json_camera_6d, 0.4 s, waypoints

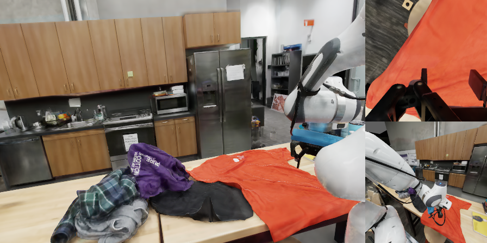R 474 178 737, 3 94 33, -76 -19 62, 58. Camera 576, -10 -96 -26
{"arm": {"position": [0.474, 0.178, 0.737], "rotation": [-0.644, 0.274, -0.714, -0.764, -0.190, 0.617], "gripper": 0.058}}

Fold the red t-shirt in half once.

{"arm": {"position": [0.513, 0.280, 0.738], "rotation": [-0.950, 0.170, -0.261, -0.296, -0.226, 0.928], "gripper": 0.053}}
